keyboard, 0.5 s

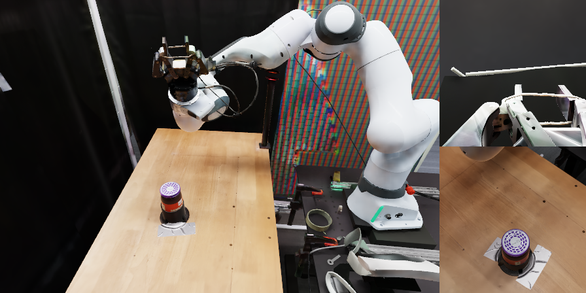R -94 137 574, 2 -87 -49, -100 3 -9, 44. Camera 730, 0 58 81, 100 0 0

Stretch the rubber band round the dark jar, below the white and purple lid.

> a8 f52 s24 i14 j2 x1
